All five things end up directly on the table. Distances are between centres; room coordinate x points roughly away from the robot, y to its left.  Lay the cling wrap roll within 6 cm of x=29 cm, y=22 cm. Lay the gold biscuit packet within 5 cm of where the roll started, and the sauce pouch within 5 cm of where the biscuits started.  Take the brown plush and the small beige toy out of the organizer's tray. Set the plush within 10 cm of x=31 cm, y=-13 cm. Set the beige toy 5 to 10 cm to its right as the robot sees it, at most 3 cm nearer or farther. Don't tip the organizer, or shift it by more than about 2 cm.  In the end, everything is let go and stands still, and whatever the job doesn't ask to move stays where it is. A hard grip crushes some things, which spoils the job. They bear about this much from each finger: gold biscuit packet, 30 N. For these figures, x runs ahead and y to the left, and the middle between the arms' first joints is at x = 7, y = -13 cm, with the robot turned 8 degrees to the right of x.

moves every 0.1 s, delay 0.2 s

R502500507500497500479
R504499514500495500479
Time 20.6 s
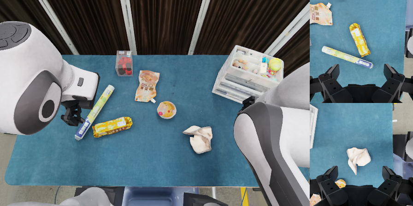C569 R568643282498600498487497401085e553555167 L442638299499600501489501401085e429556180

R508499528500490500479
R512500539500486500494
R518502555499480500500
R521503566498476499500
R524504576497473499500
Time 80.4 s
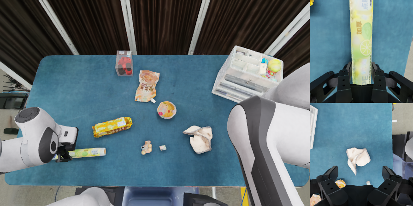C569 R568643282499600497487497401085e541556169 L402712269502596474507474404035e423550236

L501499500500500500515
L501499500500500500511
hold
hold
hold
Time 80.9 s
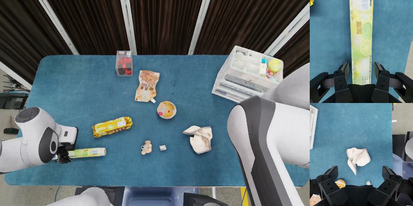C569 R568643282499600497487497401085e541556169 L402712269502596474507474404050e423550235

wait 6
L501491500
L501482500
L502465500
L502449501
L516437510503500499528
L531431519505499499528
L553447532509496499527
L569466540512494499514
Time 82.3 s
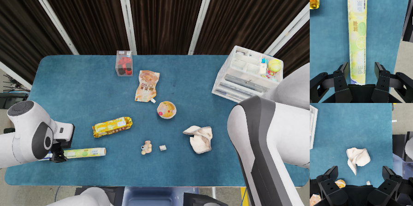C569 R568643282499600497487497401085e541556169 L402701270500596471508471404057e428548223

L579485543513491499500
L582499540512490498500
L578505539512490499500
L573506539512490499500
L562508535509491499500
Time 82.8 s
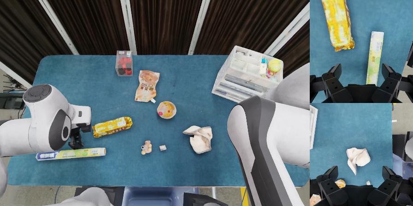C569 R568643282499600497487497401085e541556169 L425689286499599486516487402078e435548208

L554508532507491498500
L541507526505493498500
L532507522503494497500
L520507514501496497500
L512506508500497497500
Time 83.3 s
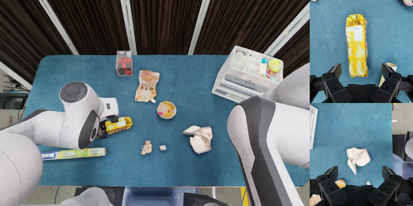C569 R568643282499600497487497401085e541556169 L445689298497600499524500403078e437547214

L508505504500497497500
L506504502500498497500
L506503501500498497500
L506503501499498497500
L505504501
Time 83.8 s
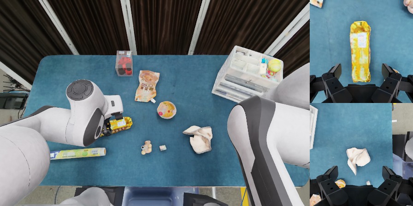C569 R568643282499600497487497401085e541556169 L448690300498600500526501404078e437547217

L504503501
L503502501
L501501501
hold
hold
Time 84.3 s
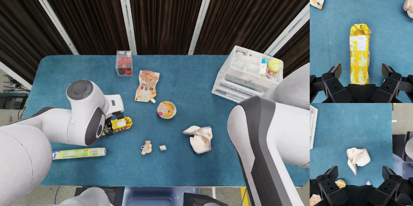C569 R568643282499600497487497401085e541556169 L449691300500600500529500404078e437547219

hold
hold
hold
L498506500
L496512501
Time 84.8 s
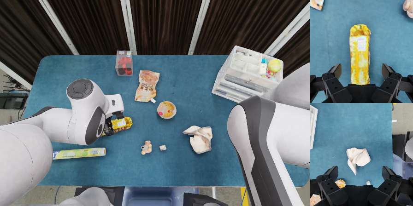C569 R568643282499600497487497401085e541556169 L449691301500600499528499404078e437547219

L495523501
L494533500
L494537499
L493538498
L493535498
L493531500
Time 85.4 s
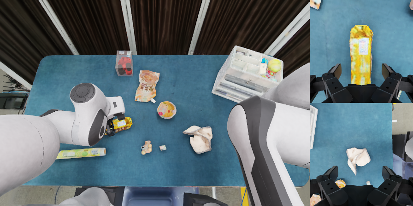C569 R568643282499600497487497401085e541556169 L450698301502600500528500404078e437548229

L494525501
L495519502
L496516503
L496513503
L497509503
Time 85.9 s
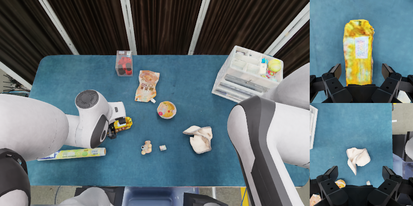C569 R568643282499600497487497401085e541556169 L449709300501600499527499404078e437551242

L497506502
L498503502
L498501502
L499500502
L499500502
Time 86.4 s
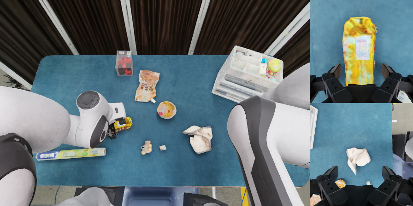C569 R568643282499600497487497401085e541556169 L448711301501600499527499404078e437553246

hold
hold
hold
hold
hold
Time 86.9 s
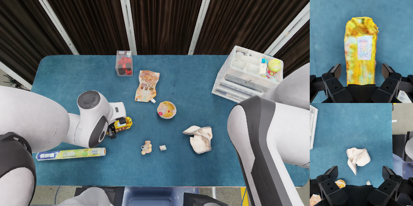C569 R568643282499600497487497401085e541556169 L448711301500600500528499404078e436553246

hold
L499501500500500500471
L499500500500500500471
L500500500500500500472
L500500500500500500488
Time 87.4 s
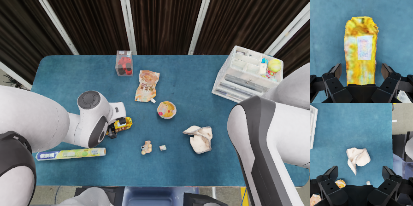C569 R568643282499600497487497401085e541556169 L448711301500600499528499404069e436553246

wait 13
L500493500
L500486499
L497474502
L494462504
L478460516500493500500
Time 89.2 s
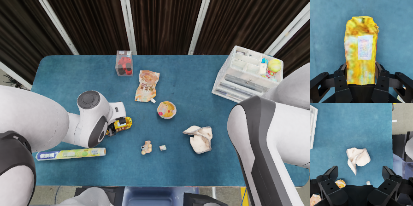C569 R568643282499600497487497401085e541556169 L448711301500600500528500404049e436553246

L465461526501486500500
L452470534501479500500
L446480538500474499500
L452487535499474499500
L462493532499476498500
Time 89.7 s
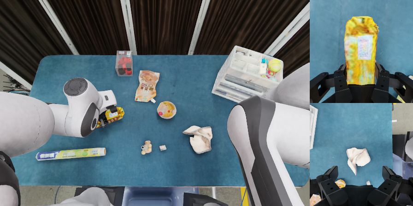C569 R568643282499600497487497401085e541556169 L437702311499600501541501409049e434551240

L477498525498482498500
L487500519498487498500
L497501511497492498500
L503499505498496498500
L506497501498498498500
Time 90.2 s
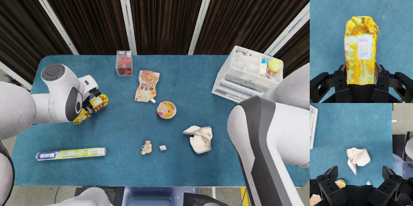C569 R568643282499600497487497401085e541556169 L421700321499600502562502422049e430552244

L507496499
L507495498
L507495498
L507494499
L507495500
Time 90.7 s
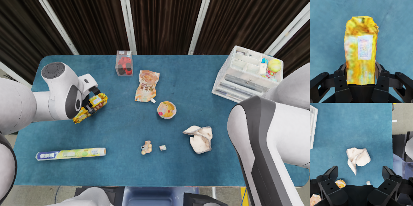C569 R568643282499600497487497401085e541556169 L421701322499600500564501423049e429553246

L507495500
L505496499
L503496498
L501496498
L500497498
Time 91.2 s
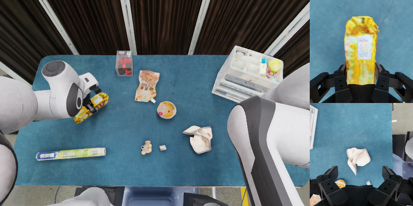C569 R568643282499600497487497401085e541556169 L422700323500600499565499424049e430553246

L499498498
L499499497
L499500497
L499501497
L499501497
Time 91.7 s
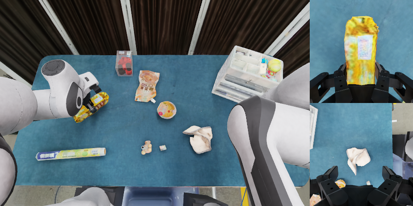C569 R568643282499600497487497401085e541556169 L423699323500600500564500424049e430552245

L499501498
hold
hold
hold
hold
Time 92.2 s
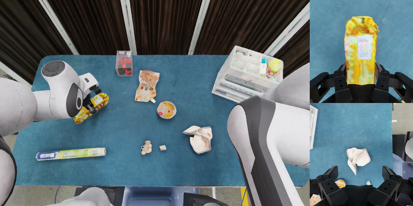C569 R568643282499600497487497401085e541556169 L423700322500600499564499424049e430552245

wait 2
L500507501
L500514501
L500521501
L500528501
L500530502
L500531503
L500527504
L500523505
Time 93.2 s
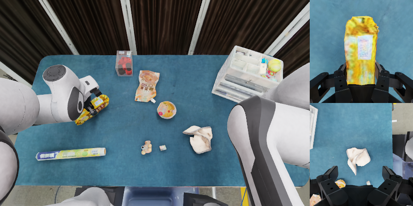C569 R568643282499600497487497401085e541556169 L422703321500600501565500424049e430553247

L500519506
L500517507
L500514508
L500512508
L500511508
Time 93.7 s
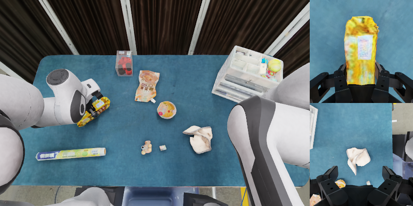C569 R568643282499600497487497401085e541556169 L423708320501600500565500424049e429555251

L500511508
L499511508
L499510508
L499509506
L499506504
L499502502
